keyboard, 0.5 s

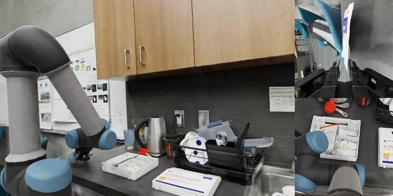R -396 307 978, -63 62 47, 50 78 -38, 17. Camera 379, 0 1 100, 100 5 0

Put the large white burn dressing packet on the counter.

> d14 f38 s11 k9 l12 z11
